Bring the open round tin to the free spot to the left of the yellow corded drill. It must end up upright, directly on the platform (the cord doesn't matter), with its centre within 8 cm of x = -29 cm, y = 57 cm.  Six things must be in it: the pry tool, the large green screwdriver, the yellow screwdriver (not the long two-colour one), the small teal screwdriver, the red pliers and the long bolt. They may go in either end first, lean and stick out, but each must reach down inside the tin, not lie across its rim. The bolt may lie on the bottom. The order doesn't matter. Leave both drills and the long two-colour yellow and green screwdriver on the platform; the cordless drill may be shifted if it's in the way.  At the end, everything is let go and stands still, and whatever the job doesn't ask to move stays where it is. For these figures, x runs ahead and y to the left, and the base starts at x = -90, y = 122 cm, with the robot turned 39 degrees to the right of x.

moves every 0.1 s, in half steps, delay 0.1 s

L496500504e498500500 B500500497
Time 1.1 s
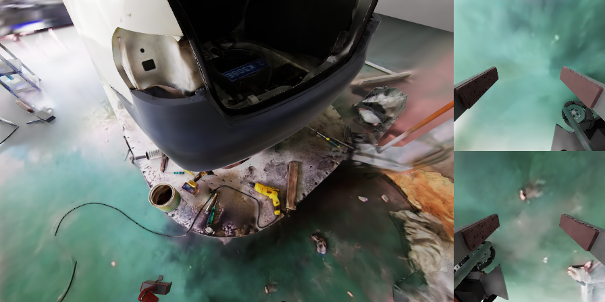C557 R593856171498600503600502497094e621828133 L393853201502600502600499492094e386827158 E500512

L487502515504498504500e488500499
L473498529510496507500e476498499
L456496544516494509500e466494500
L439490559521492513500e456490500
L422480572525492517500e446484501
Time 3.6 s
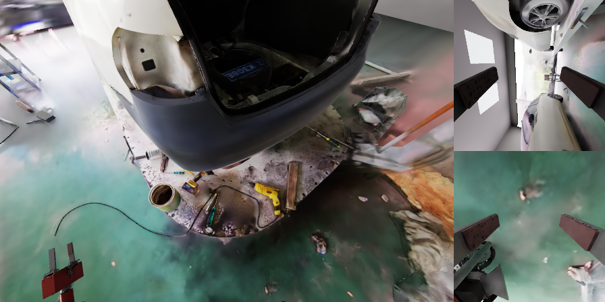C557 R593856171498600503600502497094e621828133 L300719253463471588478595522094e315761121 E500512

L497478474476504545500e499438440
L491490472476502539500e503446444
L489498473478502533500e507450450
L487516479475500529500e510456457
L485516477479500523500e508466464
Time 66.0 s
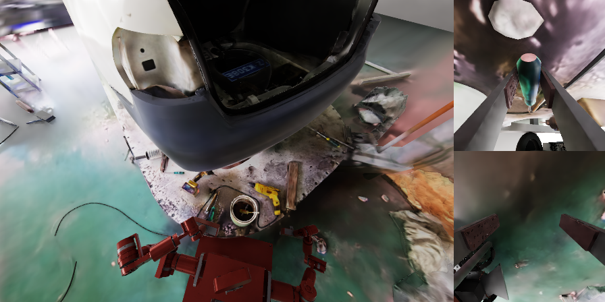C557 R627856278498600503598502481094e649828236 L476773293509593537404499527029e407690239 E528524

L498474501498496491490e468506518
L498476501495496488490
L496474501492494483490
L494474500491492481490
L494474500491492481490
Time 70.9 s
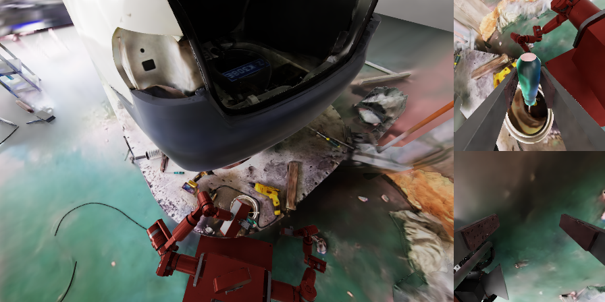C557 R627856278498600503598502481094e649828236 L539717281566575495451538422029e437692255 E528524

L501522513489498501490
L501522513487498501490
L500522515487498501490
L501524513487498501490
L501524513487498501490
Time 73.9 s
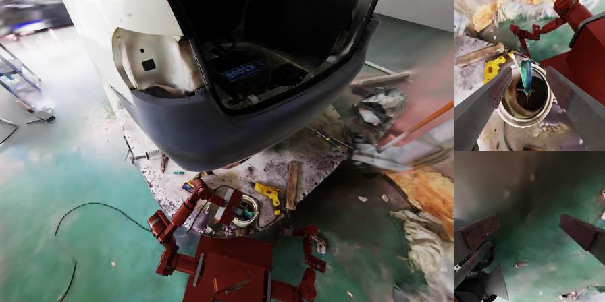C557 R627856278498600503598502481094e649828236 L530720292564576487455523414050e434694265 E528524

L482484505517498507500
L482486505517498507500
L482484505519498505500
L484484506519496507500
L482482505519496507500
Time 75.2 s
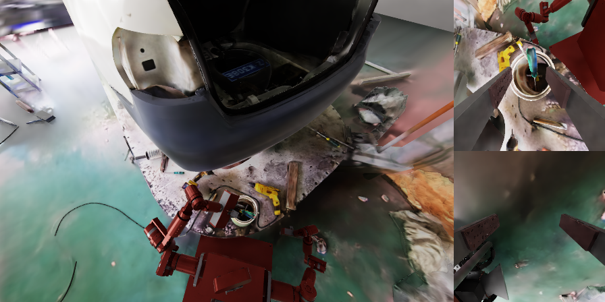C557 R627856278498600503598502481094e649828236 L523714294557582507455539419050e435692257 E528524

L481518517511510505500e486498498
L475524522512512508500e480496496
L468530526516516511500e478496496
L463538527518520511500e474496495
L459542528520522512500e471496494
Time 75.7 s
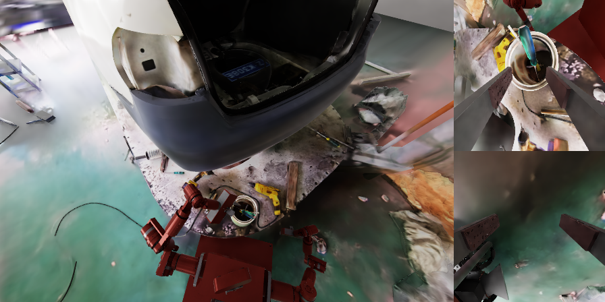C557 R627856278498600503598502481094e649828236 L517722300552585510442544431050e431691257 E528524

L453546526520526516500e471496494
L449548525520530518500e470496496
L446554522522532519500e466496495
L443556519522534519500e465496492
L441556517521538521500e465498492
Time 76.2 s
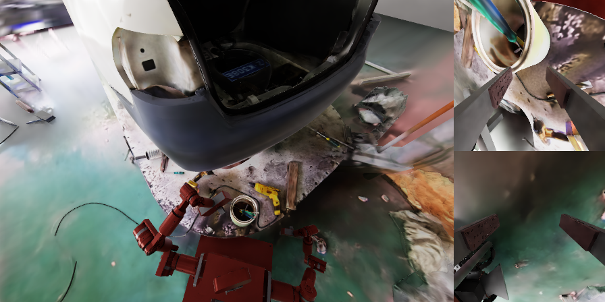C557 R627856278498600503598502481094e649828236 L503735306541590515419543460050e423690255 E528524

L440558512519540522500e466500495
L442556506517540521500e466500495
L443554505517542521500e467500493
L443554503517542521500e467500493
L448552500515542519500e469502493
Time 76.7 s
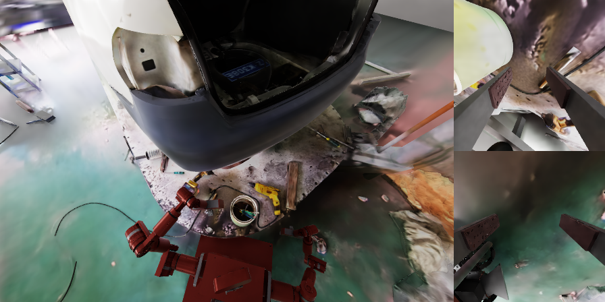C557 R627856278498600503598502481094e649828236 L487751309528595517404528502050e414690254 E528524

L453548497512540518500e471502494
L457542496510536517500e476502495
L462536495510534515500e476502495
L468530495509530513500e479502494
L474524495506524510500e485502496
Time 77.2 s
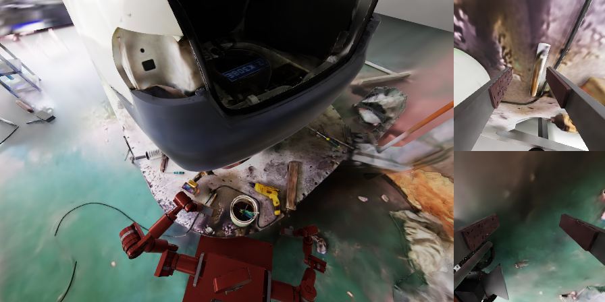C557 R627856278498600503598502481094e649828236 L475763308518596519408510538050e408690252 E528524

L482518497502516507500e490502499
L490510499501508504500e494502500
L496502499e496500499
hold
hold
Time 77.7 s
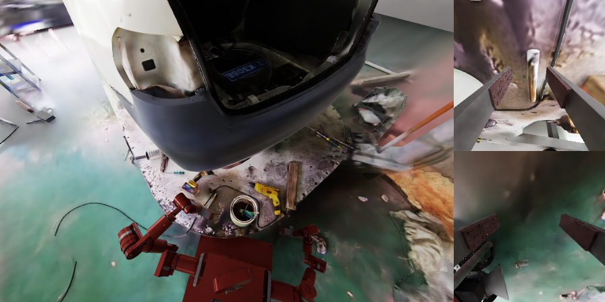C557 R627856278498600503598502481094e649828236 L472766307516597519412505548050e406690252 E528524

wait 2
L499512504504500501489
L496522507507500504489
L496524507507500504495
L498524508505500504500
L498524506
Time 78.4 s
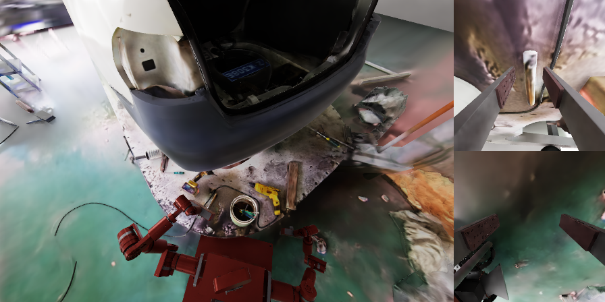C557 R627856278498600503598502481094e649828236 L471770308514596523413501549040e406690251 E528524

L499524504503500503500
L501520502
L501518502
L501514502e491504518
L501510502e489506518
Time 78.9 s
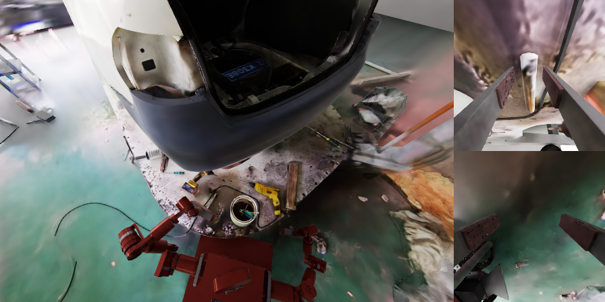C557 R627856278498600503598502481094e649828236 L471775309512596525413498549040e407690252 E528524

L502506501499500498460
L500502500499500498460
L500502500500500500477
L500500500500500500481
L500500500500500500481
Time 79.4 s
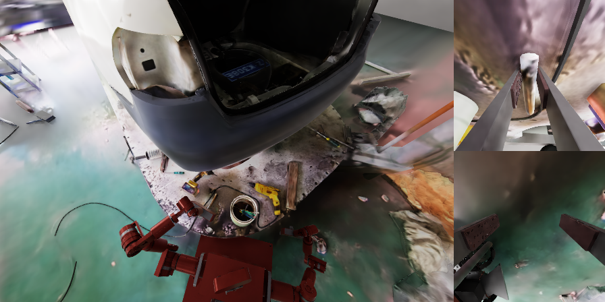C557 R627856278498600503598502481094e649828236 L472776309513596525413500548020e405691254 E528524

L500500500500500500481
L498494501
L498488501501500502490
L500482500
L502476501501502498490
L500476500500502494490
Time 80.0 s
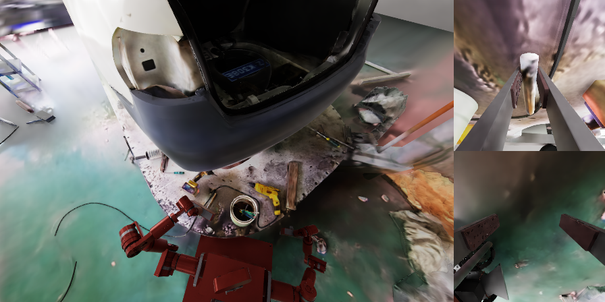C557 R627856278498600503598502481094e649828236 L471773309512596525412499548020e405691253 E528524

L500476500500500492490
L501476502499498487490
L501476504496500484490
L500476506494500484490
L500476506495498482490
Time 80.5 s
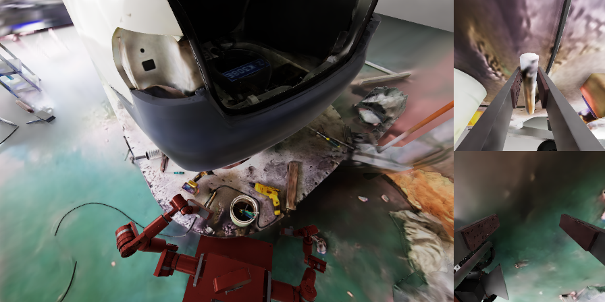C557 R627856278498600503598502481094e649828236 L471767310522595524413508549020e398693254 E528524

L498478506495498480490
L498476506495498480490e447524518
L499486504497500489490e468516516
hold
hold
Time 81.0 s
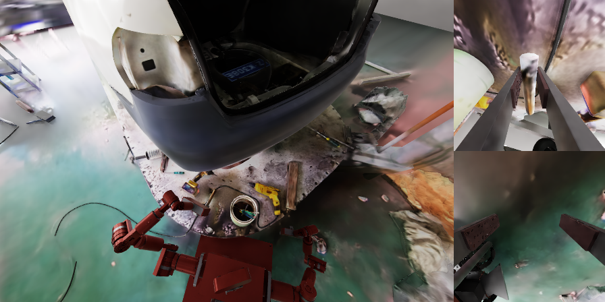C557 R627856278498600503598502481094e649828236 L471762311535592520415522547020e388697257 E528524

hold
L502498501502502501490e501500498
L505494504506506500490e503498497
L508488509512512501490e506496493
L513482514519518505490e511494491
L518476516525524507490e516492488
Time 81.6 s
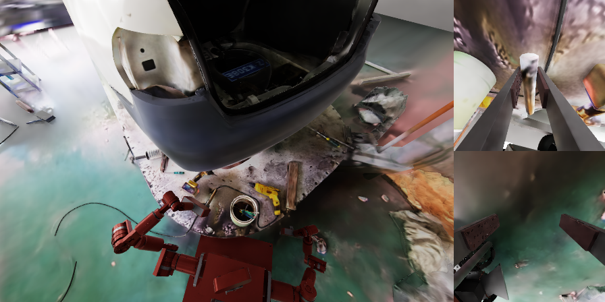C557 R627856278498600503598502481094e649828236 L472761312535591523418518554020e389696256 E528524

L522472517528530510490e517490484
L524466519532534511490e519490483
L528460520536538512490e519490478
L532456519539540515490e523490477
L535452516542542520490e526490476
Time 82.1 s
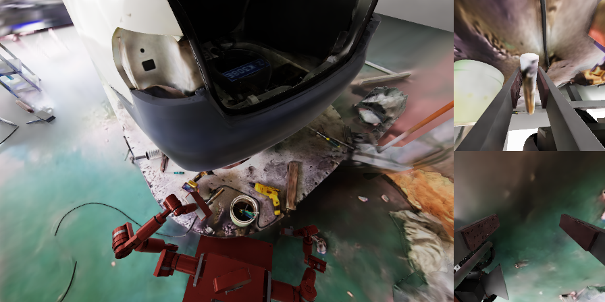C557 R627856278498600503598502481094e649828236 L479752317536585538439490578020e394693252 E528524

L537448515545544523490e526490474
L542446512547544524490e527490472
L545444509549546526490e527490470
L546442505548546530490e529492471
L546444500547542532490e529492473
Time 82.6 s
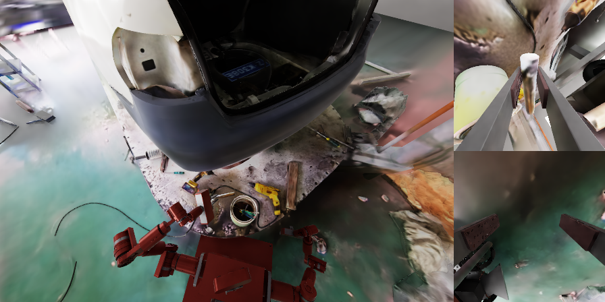C557 R627856278498600503598502481094e649828236 L489738320538573557483445582020e401691245 E528524

L549444495547542532490e529494471
L550444491547540532490e527496470
L551446489547538532490e527496472
L549450487545536533490e526498474
L546454484541532532490e526498476
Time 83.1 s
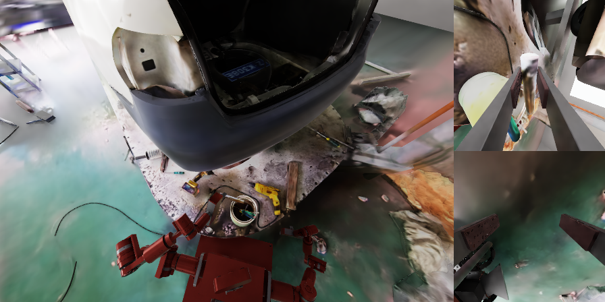C557 R627856278498600503598502481094e649828236 L502724319542557571532418547020e408689237 E528524

L542458483537528529490e523500477
L538466484534526526490e519500478
L536470483532522526490e518500480
L532474484527518522490e516500486
L525480486520514516490e512500489
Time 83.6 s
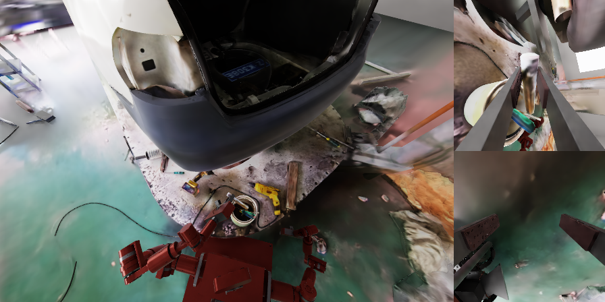C557 R627856278498600503598502481094e649828236 L513714315547545576561421509020e414689232 E528524

L518484488516510511490e509500490
L512492493509506507490e505500495
L504498499e502500499
hold
hold
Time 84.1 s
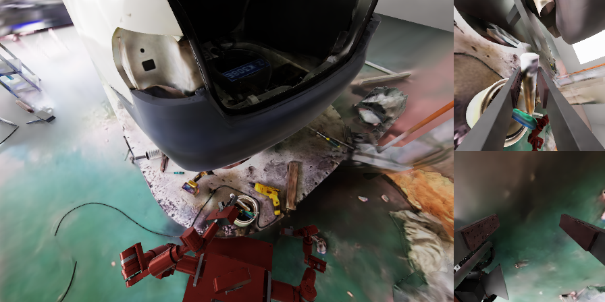C557 R627856278498600503598502481094e649828236 L516711313549541577567426497020e415689231 E528524

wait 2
L503508497503508511490
L505520495506516523490
L505526495506518524490
L505524495506516524490
L505524495506516524490
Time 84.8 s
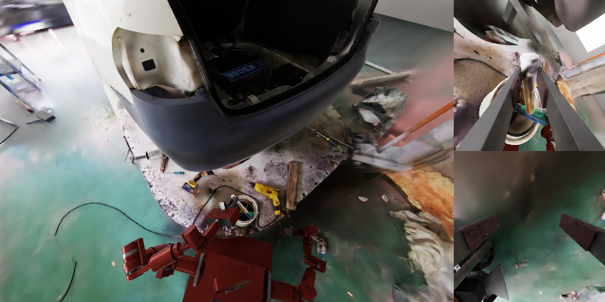C557 R627856278498600503598502481094e649828236 L517716312550545574577438487020e415689235 E528524

L508526494506518523490
L508526494504518522490
L507526496504516522490
L509526496505516520490
L509526496505516518490
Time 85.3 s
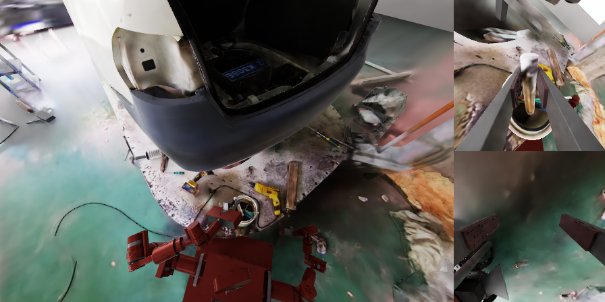C557 R627856278498600503598502481094e649828236 L519722310551553568585456470020e415689242 E528524

L511526497504516516490
L511526497504514516490
L511526497504514516490
L511526497504514516490
L511526497504514516490
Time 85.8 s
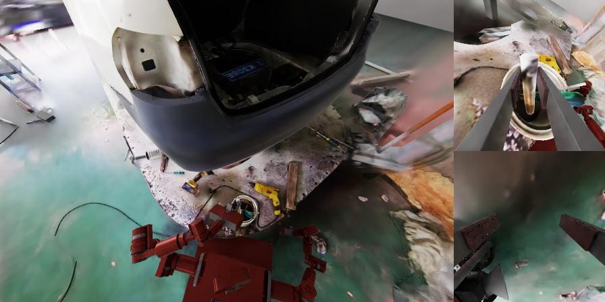C557 R627856278498600503598502481094e649828236 L522728309552557563585471457020e416689248 E528524

L511526497504514516490
L511526499504512516490
L513526499504512514490
L513524499504512514490
L510526501504510514490
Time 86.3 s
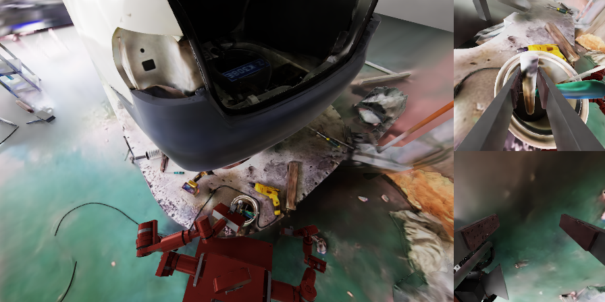C557 R627856278498600503598502481094e649828236 L525735309551562560582485445020e419690253 E528524

L508528502504510514490
L508526502504510514490
L508526502504510514490
L507526504504510514490
L505522504503506511490
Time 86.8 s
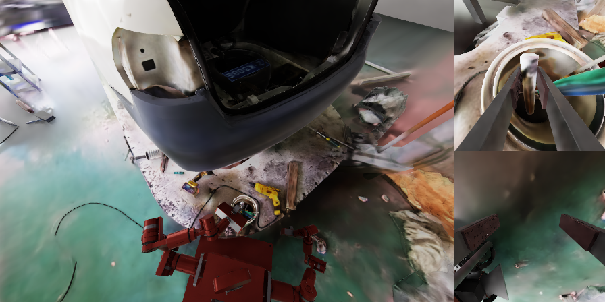C557 R627856278498600503598502481094e649828236 L527742310548566558578498437020e423691256 E528524

L503520503503506511490
L503516503504506509490
L503512503502504507490
L502506501501502502515
L500502500500500500515
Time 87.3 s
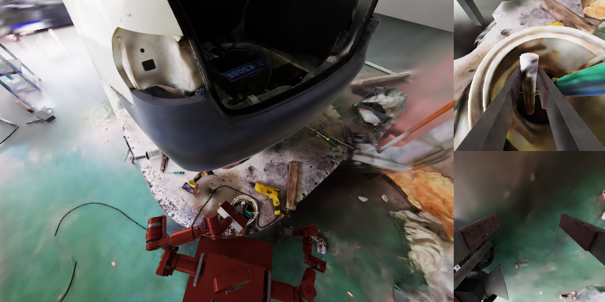C557 R627856278498600503598502481094e649828236 L528746310545568557575506434022e426691258 E528524

L500500500500500500509
hold
hold
hold
L495494495
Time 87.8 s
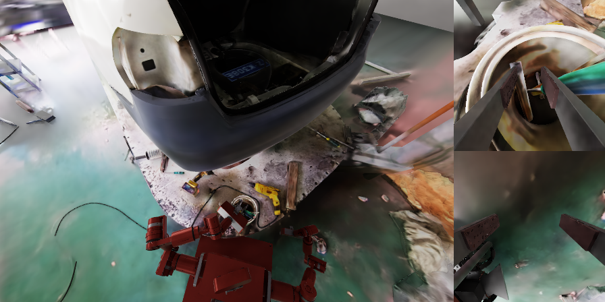C557 R627856278498600503598502481094e649828236 L528746310545568557574506433034e426691258 E528524

L491488489501502498500
L489484487
L487480486501502496500
L487480486502504494500
L485480487502504494500
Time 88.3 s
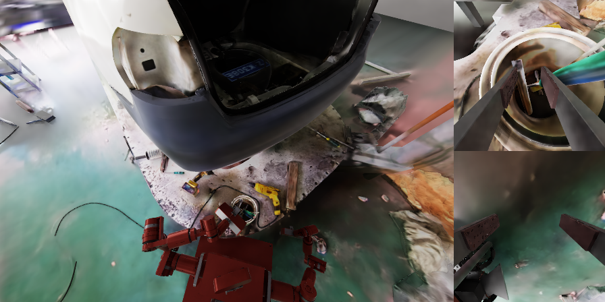C557 R627856278498600503598502481094e649828236 L526743307548567557573505432034e422691257 E528524

L484480489500504494500
L484480489500506494500
L486480490500506492500
L484480489498506491500
L482482491499508489500
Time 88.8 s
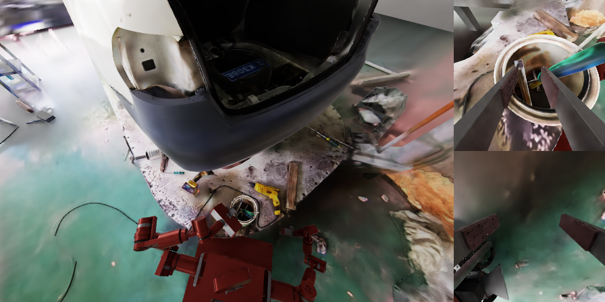C557 R627856278498600503598502481094e649828236 L522738304554564554570500429034e413691258 E528524

L482482491499508489500
L482482491495508488516
L482484491494508486516
L485490496495506488505
L488494497498504493500
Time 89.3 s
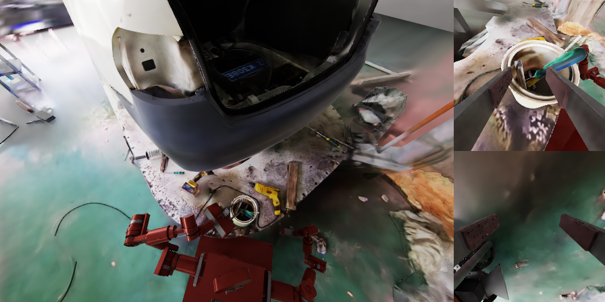C557 R627856278498600503598502481094e649828236 L517733302565559548564491424050e401694262 E528524

L492496498497502495500
L494496498497502495500
L492496498
L494498498499502496500
L496498499
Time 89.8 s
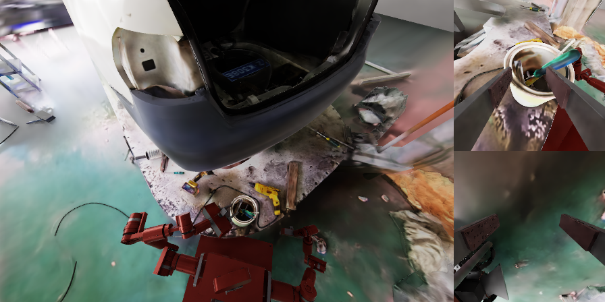C557 R627856278498600503598502481094e649828236 L515732301569557545562486423050e396696264 E528524

L496498499499502498500
L496498499
L494498498499502498500
L497498497497502495500
L496498499
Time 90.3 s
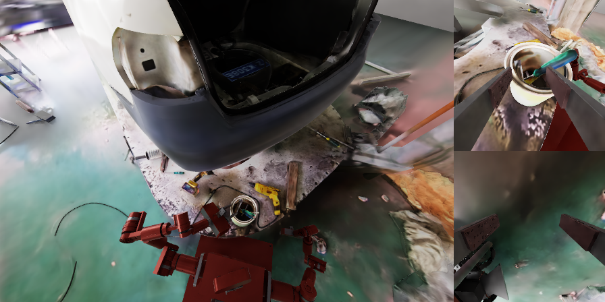C557 R627856278498600503598502481094e649828236 L514731301571556543560484422050e393698265 E528524

L496500499
L496500499499502498500
L496498499
L496498499499500498500
L496498499499500498500
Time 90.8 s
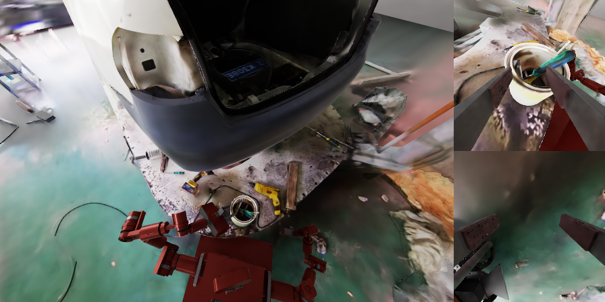C557 R627856278498600503598502481094e649828236 L513731300573554542559481422050e390699266 E528524

L496498499499502498500
hold
hold
hold
hold
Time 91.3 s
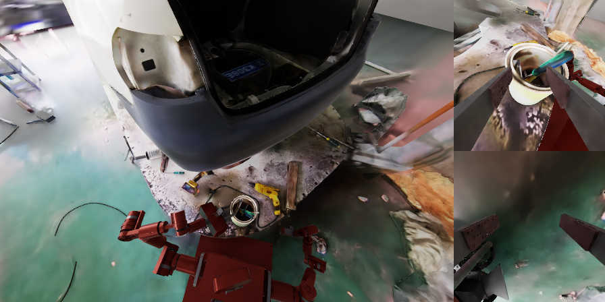C557 R627856278498600503598502481094e649828236 L513731300574554541559480421050e389700267 E528524

hold
L491498516501496498500e494504500
L470490562503486497500e483508501
L436482623507472496500e475512501
L398480671509460496500e464518502
L353486702509450498500e456524502
L305502717508442500500e449530504
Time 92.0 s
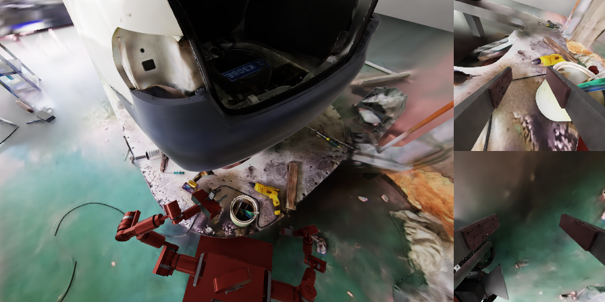C557 R627856278498600503598502481094e649828236 L495727330563549560575482436050e383703267 E528524

L265526714505438504500e445536505
L233552693500436508500e445540505
L215580660496438513500e446544506
L218602622492442514500e448546506
L238612580489448516500e455546506
